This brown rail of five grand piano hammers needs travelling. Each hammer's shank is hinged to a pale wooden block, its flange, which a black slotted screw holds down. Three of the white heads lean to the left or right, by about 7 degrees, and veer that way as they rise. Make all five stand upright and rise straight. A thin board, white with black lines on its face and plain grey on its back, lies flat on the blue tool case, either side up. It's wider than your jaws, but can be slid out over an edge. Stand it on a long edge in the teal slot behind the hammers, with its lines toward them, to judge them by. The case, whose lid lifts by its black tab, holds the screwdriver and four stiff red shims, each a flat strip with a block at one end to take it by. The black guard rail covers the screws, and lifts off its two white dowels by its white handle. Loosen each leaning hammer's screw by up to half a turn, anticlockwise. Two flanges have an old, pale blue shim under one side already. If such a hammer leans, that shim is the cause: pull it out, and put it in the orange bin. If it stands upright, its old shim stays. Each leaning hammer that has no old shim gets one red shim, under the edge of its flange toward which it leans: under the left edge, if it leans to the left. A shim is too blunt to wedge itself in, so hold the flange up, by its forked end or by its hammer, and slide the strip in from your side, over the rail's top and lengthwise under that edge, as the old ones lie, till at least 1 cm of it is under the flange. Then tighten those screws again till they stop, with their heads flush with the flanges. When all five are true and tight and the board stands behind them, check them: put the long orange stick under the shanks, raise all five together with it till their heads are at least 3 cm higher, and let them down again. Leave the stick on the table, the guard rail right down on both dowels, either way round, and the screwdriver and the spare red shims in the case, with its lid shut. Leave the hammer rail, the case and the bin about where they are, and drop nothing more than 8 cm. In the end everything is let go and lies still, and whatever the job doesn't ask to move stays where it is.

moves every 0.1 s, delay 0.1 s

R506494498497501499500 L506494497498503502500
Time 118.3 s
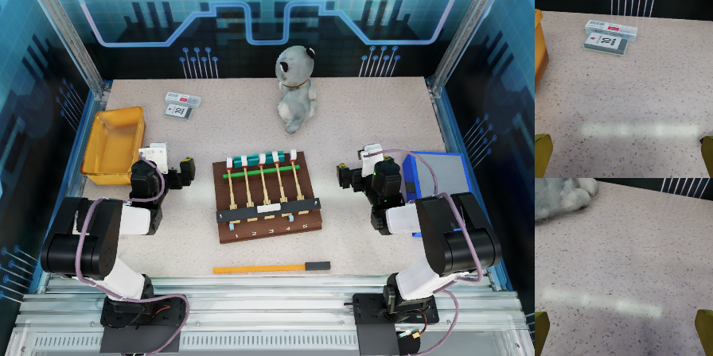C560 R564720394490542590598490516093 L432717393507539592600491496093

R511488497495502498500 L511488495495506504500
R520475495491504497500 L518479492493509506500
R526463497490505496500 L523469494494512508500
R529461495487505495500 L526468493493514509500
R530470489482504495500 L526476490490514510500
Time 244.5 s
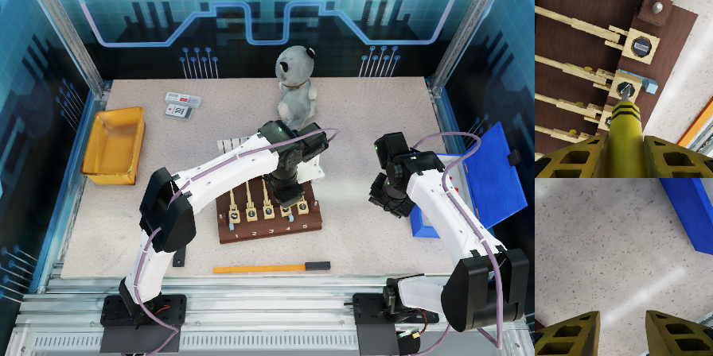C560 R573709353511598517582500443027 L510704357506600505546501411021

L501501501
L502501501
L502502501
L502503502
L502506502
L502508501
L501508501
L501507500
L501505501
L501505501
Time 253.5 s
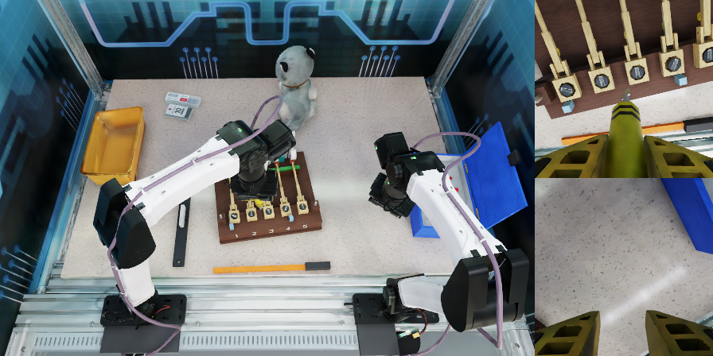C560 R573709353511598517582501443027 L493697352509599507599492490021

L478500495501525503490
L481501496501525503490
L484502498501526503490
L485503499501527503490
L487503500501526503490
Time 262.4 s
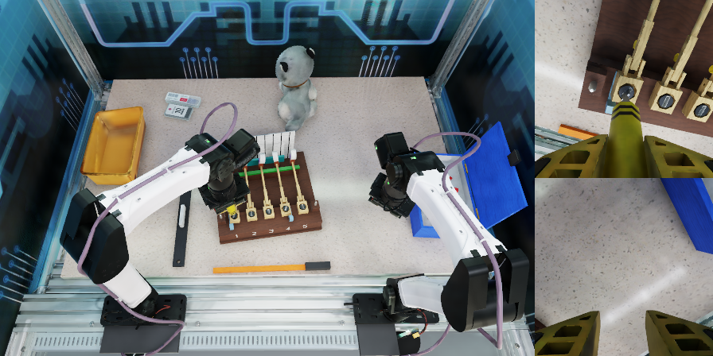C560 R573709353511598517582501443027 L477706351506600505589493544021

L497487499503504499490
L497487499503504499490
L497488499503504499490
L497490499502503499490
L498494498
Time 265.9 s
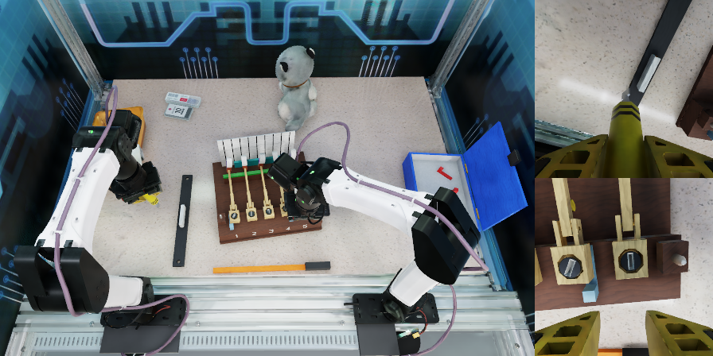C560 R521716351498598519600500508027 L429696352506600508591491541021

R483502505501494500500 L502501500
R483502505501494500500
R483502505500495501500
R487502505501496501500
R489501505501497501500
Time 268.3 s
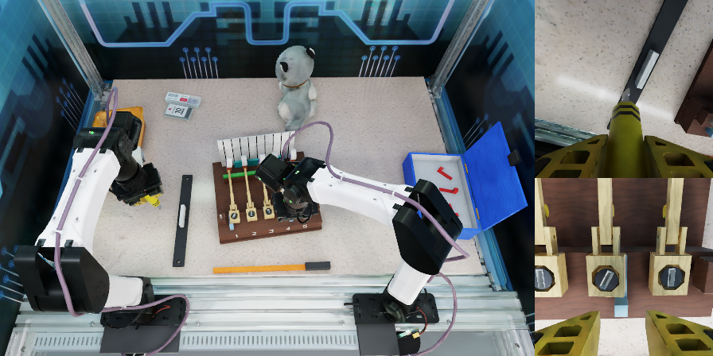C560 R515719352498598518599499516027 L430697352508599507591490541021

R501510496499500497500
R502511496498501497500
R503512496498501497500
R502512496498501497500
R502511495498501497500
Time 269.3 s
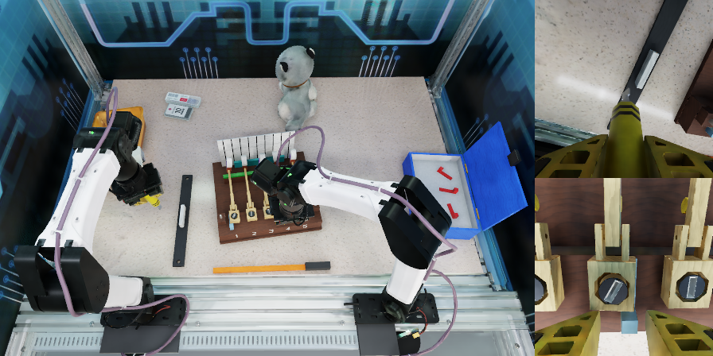C560 R514724352501599515598497517027 L430697352508599507591490541021

R504504496
R505504497
R505504497
R505503498
R504502499
R503501500
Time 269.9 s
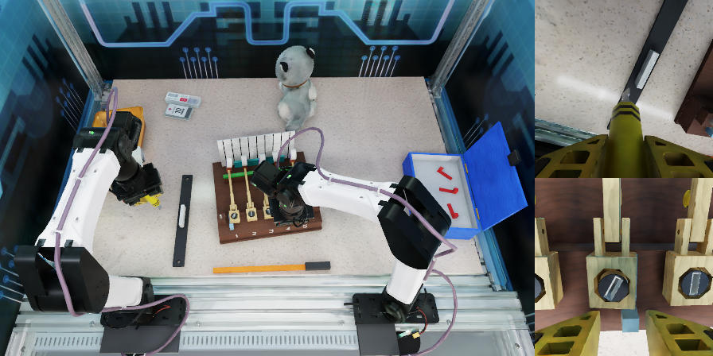C560 R514725351501599515599496516027 L430697352508599507591490541021

R502501500
hold
hold
hold
R500500500500500500474
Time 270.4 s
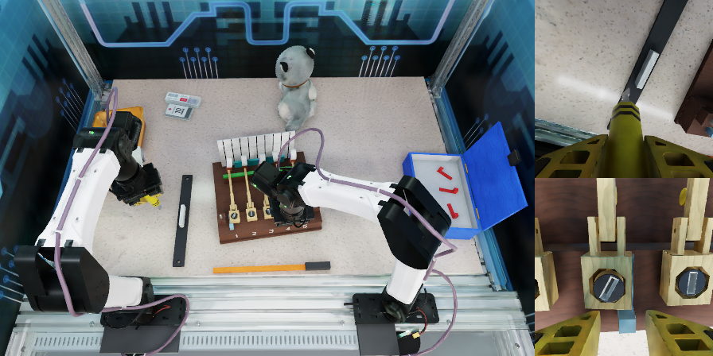C560 R514725351502599515599495516027 L430697352508599507591490541021

R500500500500500500474
R500500500500500500491
R500500500500500500492
R500500500500500500492
R500500500500500500492
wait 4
R501500496
R501499492
R502499488
R503499483
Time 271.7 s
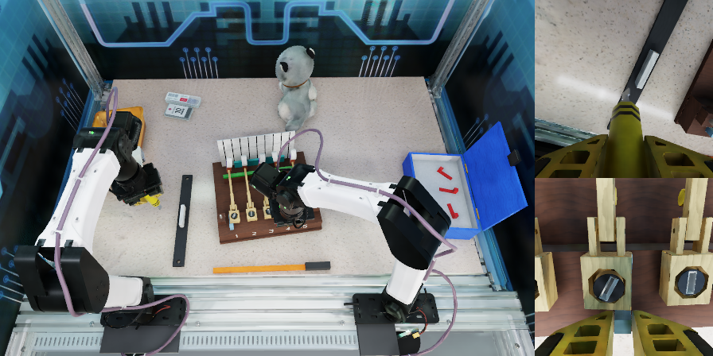C560 R514725351503598517599494516009 L430697352508599507591490541021

R504499479497500501492
R505499476496499501492
R505498474495500501492
R506498473495500501492
R506488474495500500492
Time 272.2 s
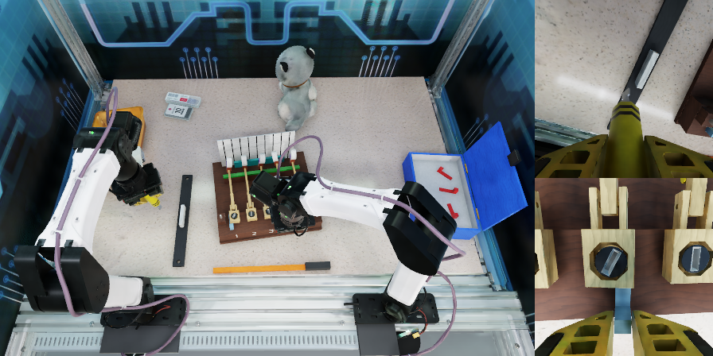C560 R515725347503598520599494516009 L430697352508599507591490541021

R506479476495500500492
R506472480495500501492
R504466485497501502492
R501469491498501504492
R499475493498501504492
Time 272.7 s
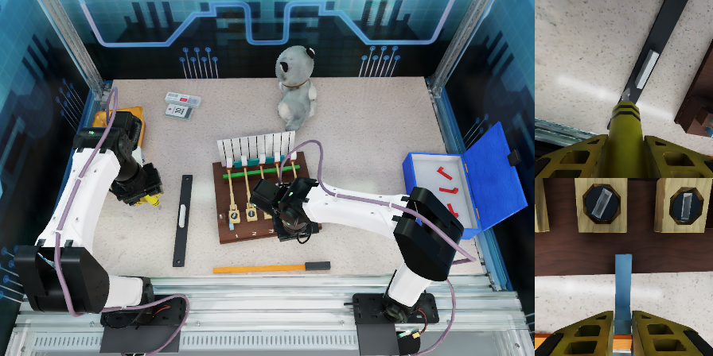C560 R517722341505599516598492517009 L430697352508599507591490541021

R500482494498501503492
R499484495498500503492
R497484496499500504492
R496484497499500505492
R496486498499500504492
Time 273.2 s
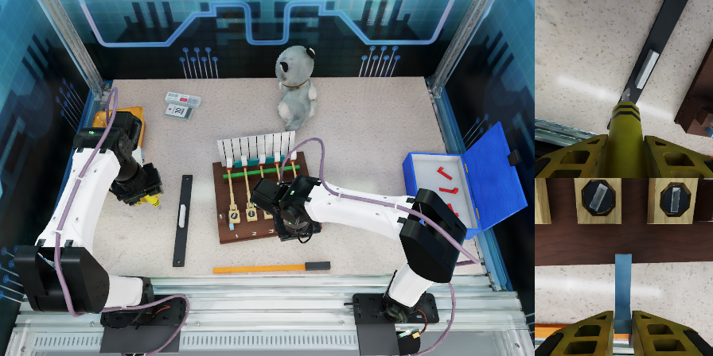C560 R517719340505599516598492516009 L430697352508599507591490541021

R498491498
R499497498
hold
hold
hold
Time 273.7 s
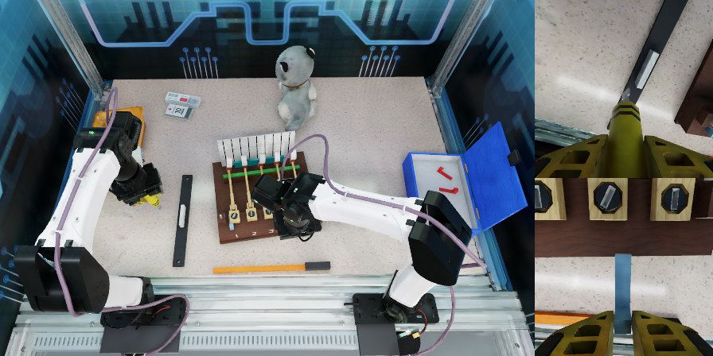C560 R516716339502599515599495516009 L430697352508599507591490541021

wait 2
R502506495
R503511489501500501492
R506524484
R507533483
R503531489
R498527496502501503492
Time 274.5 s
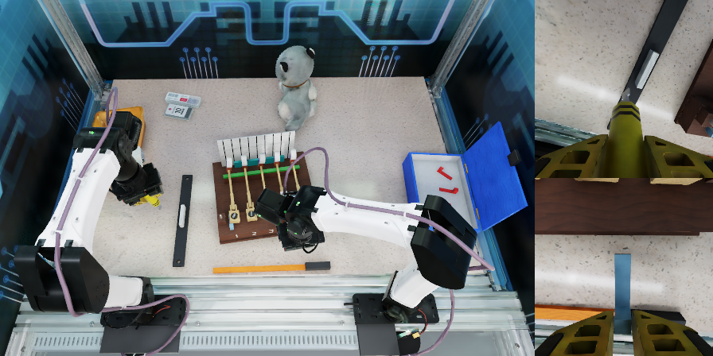C560 R519722333504599513598494517009 L430697352508599507591490541021

R494523501502501503492
R496519502502501502493
R497520501
R499522500
R501522500
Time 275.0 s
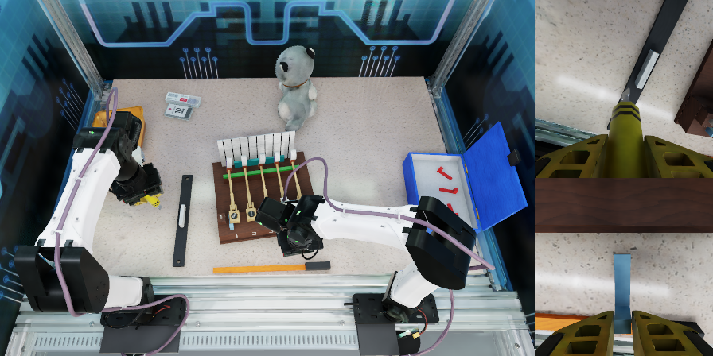C560 R518727333501599515599497516009 L430697352508599507591490541021

R502522500
R502522500
R503522500
R503522500
R503522500
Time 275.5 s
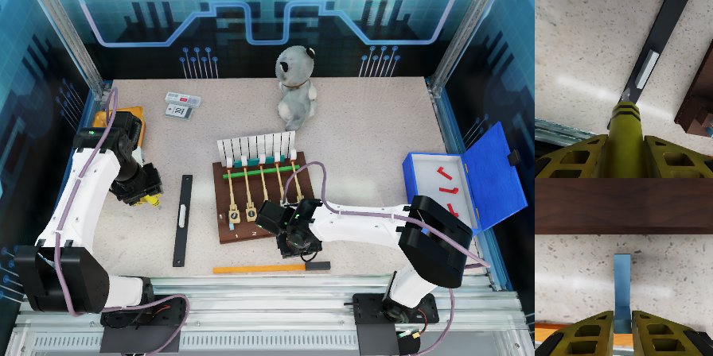C560 R518730333500599515599497516009 L430697352508599507591490541021

R503521500
R504518500
R504516500
R504514500
R505514499
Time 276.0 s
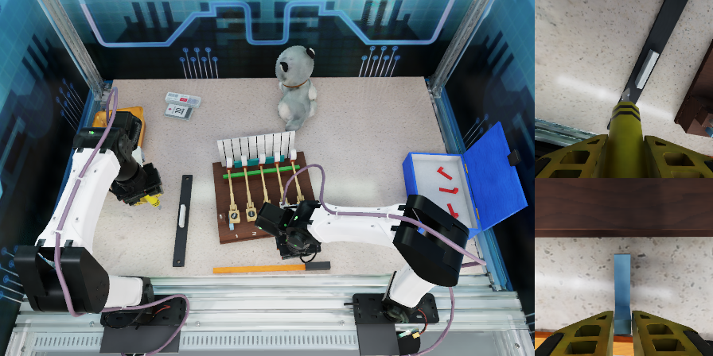C560 R517732333500599515599498516009 L430697352508599507591490541021

R505514499
R506514499
R505512499
R502506500
R500502502
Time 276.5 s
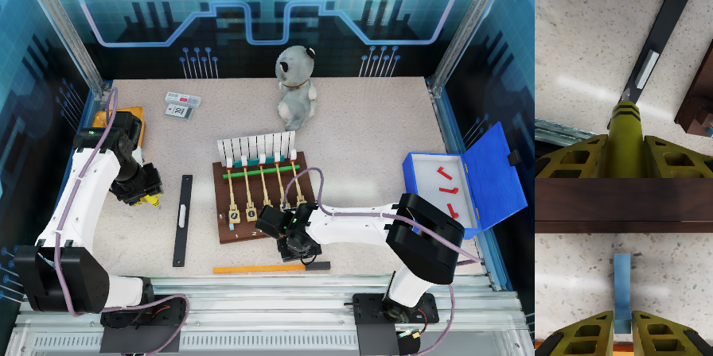C560 R519736332502599514599496516009 L430697352508599507591490541021

hold
hold
hold
R502500501
hold
hold
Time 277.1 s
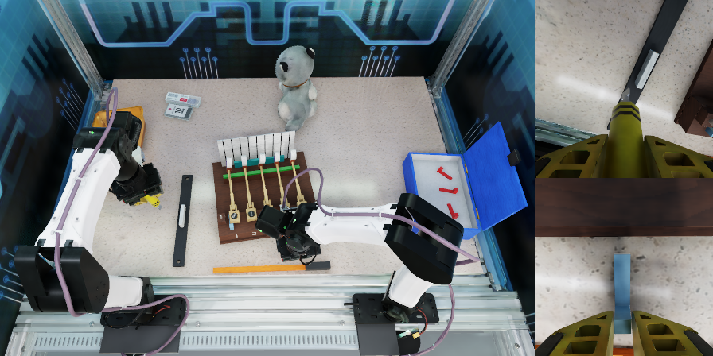C560 R518736333501599515599496516009 L430697352508599507591490541021

R501500500500500500516
R501500500500500500516
R501500500500500500513
hold
hold
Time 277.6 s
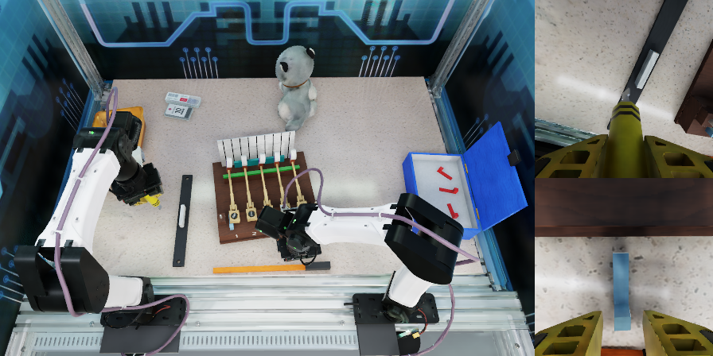C560 R518736333502599515599496516023 L430697352508599507591490541021

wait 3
R500492500
R500485500
R497471501
R494457502
R478453506501499503500
R468459507501499503500
R472472504
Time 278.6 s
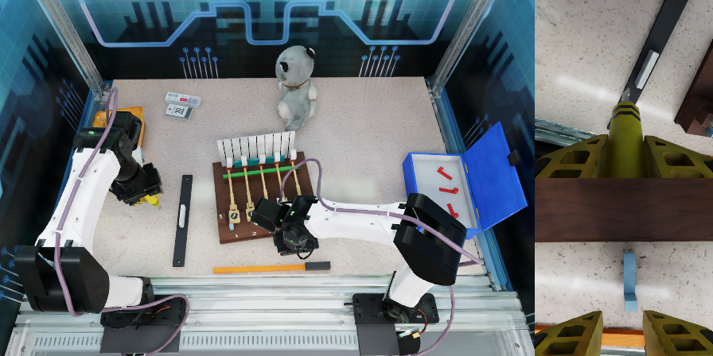C560 R514727334500599516599497516023 L430697352508599507591490541021

R471483503499499499500
R470489504
R464487506499500500500
R459487508
R460489509501501501500
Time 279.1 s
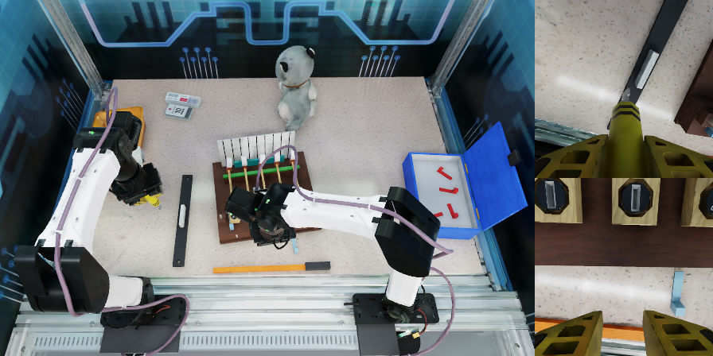C560 R500721338498599517598499519023 L430697352508599507591490541021

R461492509
R465495508501502500500
R471496507
R477496506
R481496504501502499500
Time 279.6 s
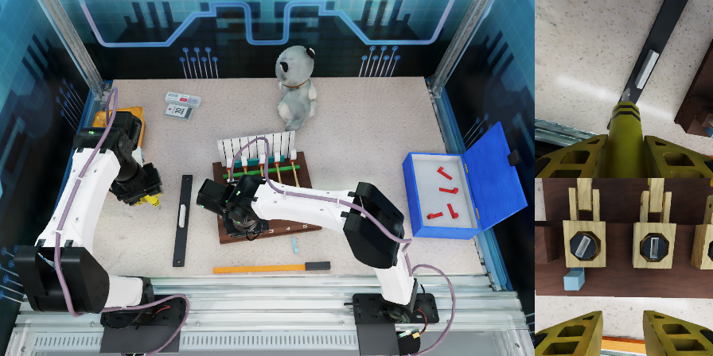C560 R485719342495598518598501518023 L430697352508599507591490541021

R485496503
R488497501
R489497501
R490498501
R490498501
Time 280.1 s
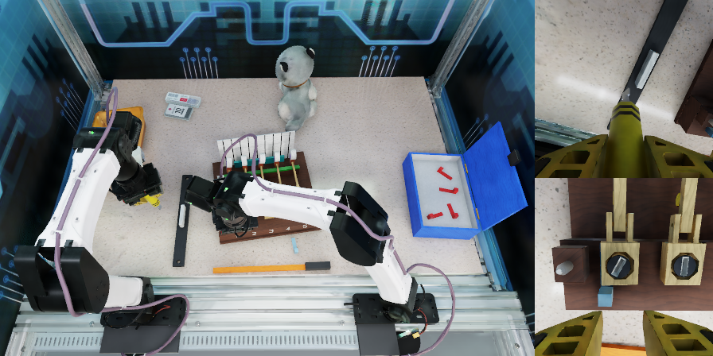C560 R479719344495598520598501518023 L430697352508599507591490541021

R490498500500502499500
R491498500
R494498499
R496498498
R498498498
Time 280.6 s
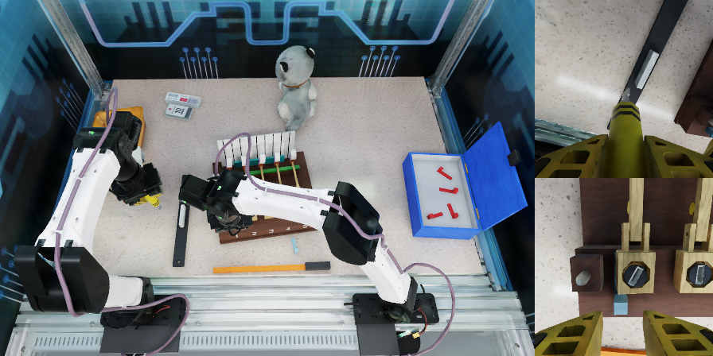C560 R476719345496598520599501517023 L430697352508599507591490541021

R497497498
R497498498
R497498498
R498499498
hold
